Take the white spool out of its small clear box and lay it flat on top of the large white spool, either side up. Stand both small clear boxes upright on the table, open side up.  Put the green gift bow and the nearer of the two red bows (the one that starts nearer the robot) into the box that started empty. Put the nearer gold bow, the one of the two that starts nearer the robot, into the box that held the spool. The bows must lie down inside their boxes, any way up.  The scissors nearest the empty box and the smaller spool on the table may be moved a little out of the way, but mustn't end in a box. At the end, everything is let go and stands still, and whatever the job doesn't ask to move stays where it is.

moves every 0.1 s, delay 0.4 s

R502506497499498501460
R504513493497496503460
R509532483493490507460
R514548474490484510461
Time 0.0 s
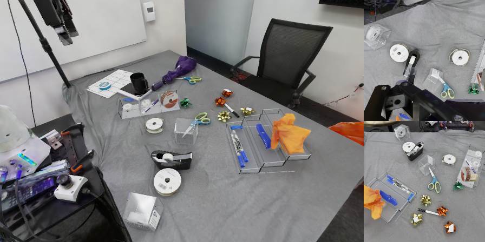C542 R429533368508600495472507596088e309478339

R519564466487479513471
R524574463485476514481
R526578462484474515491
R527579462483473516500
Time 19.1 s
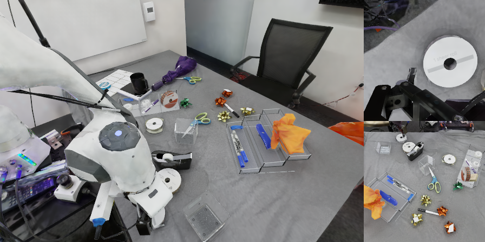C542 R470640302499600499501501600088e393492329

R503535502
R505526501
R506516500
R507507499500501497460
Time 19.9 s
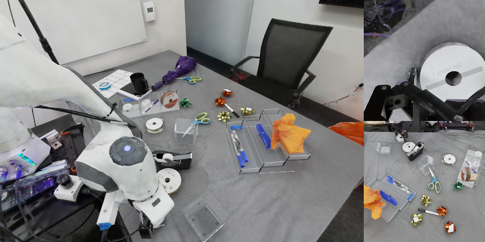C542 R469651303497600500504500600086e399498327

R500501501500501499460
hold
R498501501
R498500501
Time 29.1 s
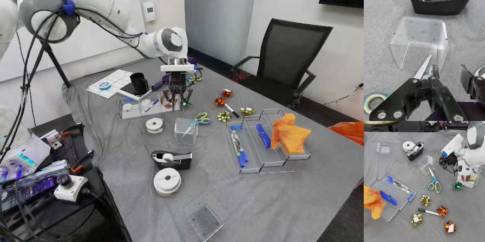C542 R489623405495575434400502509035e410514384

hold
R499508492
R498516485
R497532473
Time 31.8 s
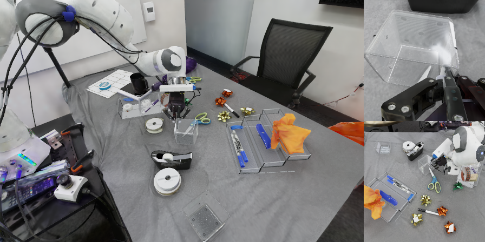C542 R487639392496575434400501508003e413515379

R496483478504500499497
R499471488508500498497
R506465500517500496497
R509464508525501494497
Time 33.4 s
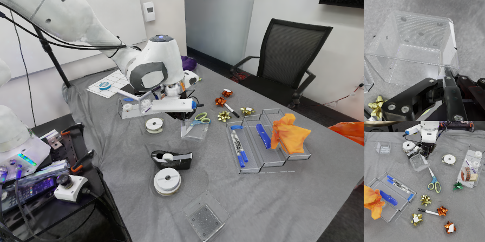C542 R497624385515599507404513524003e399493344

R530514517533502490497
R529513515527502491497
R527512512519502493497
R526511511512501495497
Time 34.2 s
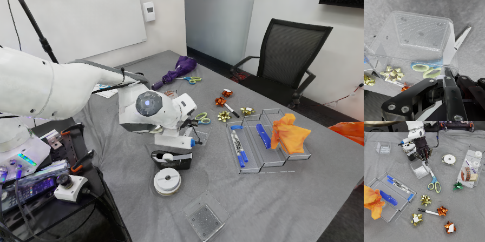C542 R501632390529577557407510535003e401517310

R518502501502500497497
R517502501502500498497
R516502501
R516502501
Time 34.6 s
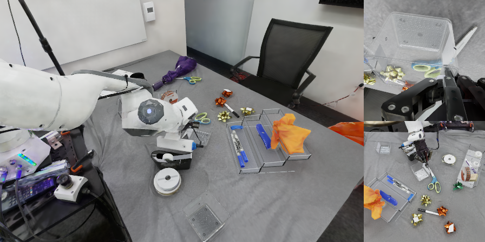C542 R503634391530575559407509535003e402522308

R515501501
R511501500
R507501500
R502501499
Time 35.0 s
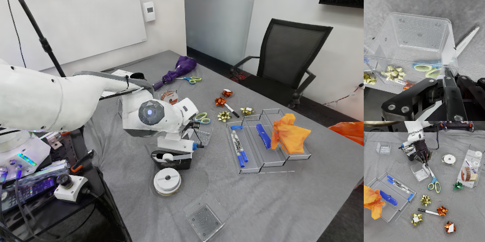C542 R503634391530574560407510536003e402523308

hold
R497501499
R497501499
R496501499
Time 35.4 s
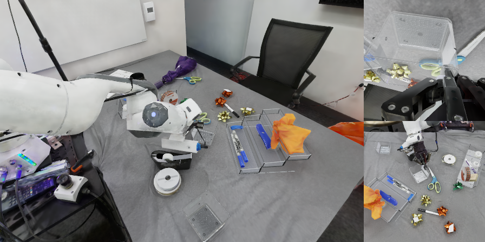C542 R508634392532573561407511536003e404526308

R496501499
R496501499
R496501499
R496501499
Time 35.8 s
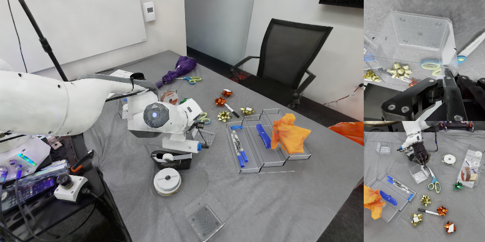C542 R508634392532572561407511536003e404527308

R496501499
R496501499
R496501499
R497501499
R497501499
R497501499499500500527
R497501499499500500527
R498500499500500500525
R502496499500501499515
R504494500500501498505
R504494500
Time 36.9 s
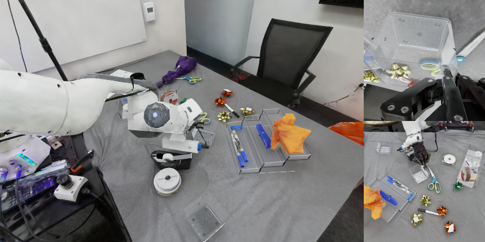C542 R508635392531573561407511535005e404526308

R504494500
R503495501
R503496501
R502498501
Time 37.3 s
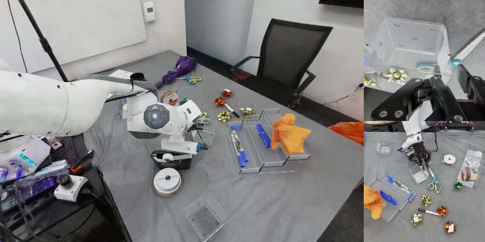C542 R506636391530574561407510535030e404526308

hold
hold
R500491500
R500481500
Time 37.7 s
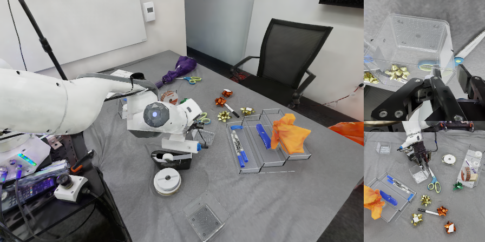C542 R507635391531573560407511535030e404526308

R500462501
R498448500499500501500
R495453508496505506500
R491464515493510511500
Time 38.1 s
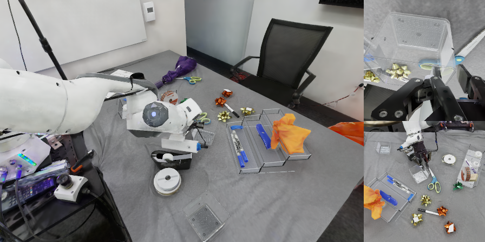C542 R507634392532573561407511536030e403525308

R487479533488521520540
R487489546484528525540
R493491537484524519540
R498489538483525517540
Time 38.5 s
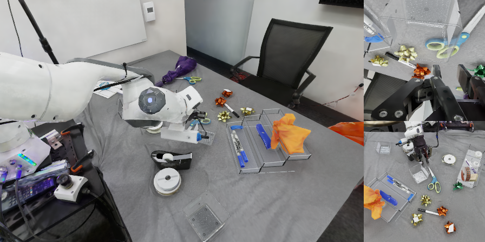C542 R509621393535572560409511540030e401517311

R504485525487521512536
R502495529486525517526
R502497525490521515517
R500508541488526520507
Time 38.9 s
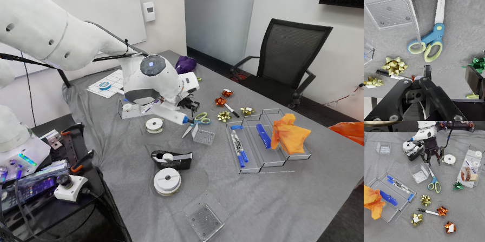C542 R503620407528584546419496558057e403501333

R501508535490520516500
R499517549487526520500
R498529557485529523500
R498541567484532526500
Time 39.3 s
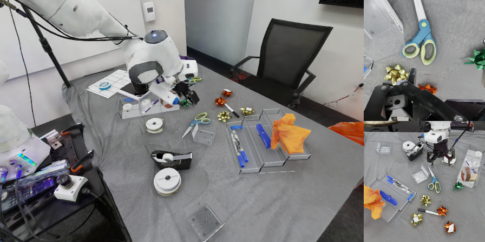C542 R502618415524593529436493576088e401493356

R502547566485528523500
R506550559486524519500
R510544541489518514500
R511536528492512510500
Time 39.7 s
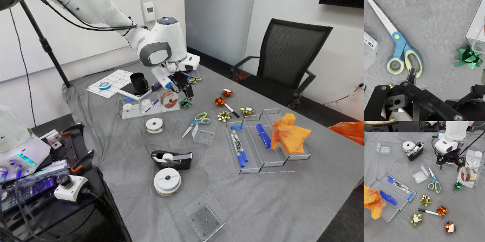C542 R499619426513598516457491590088e401494370

R510524516495507506500
R508515509496503504500
R504509506497501503500
R501506505497500503500
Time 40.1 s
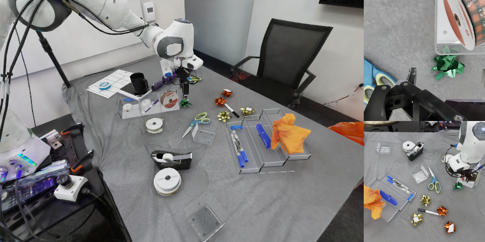C542 R496630445494600502486497599088e408511386

R499506505497499503500
R497507505497499503500
R499506505
R501504505
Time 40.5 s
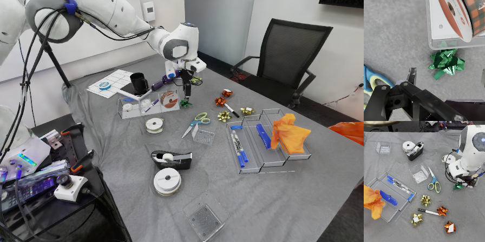C542 R499634447492600501491498600088e410518389

R503500503
R503498501
R502497499
R500497499
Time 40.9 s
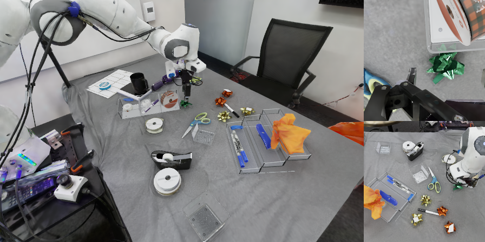C542 R497635448489599498491501600088e411521390

R499499499
R498499499
R498500499
R498500499
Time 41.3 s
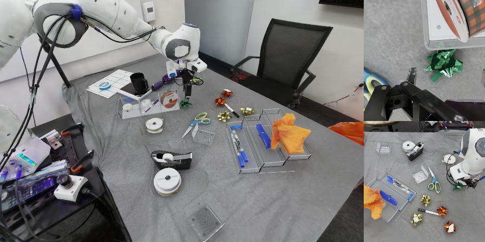C542 R499635448489599498491501600088e411522391

R498500499
R498500499
R498500499
R498500499
R498500499
R498499499
R498499499
R499499499
R499498499
R499498500
R499498500
R499498501
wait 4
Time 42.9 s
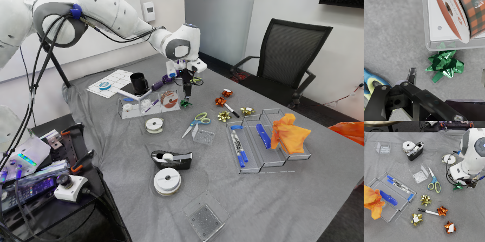C542 R498635448489599498491501600088e411522391

hold
R501509500
R502516500
R502531501
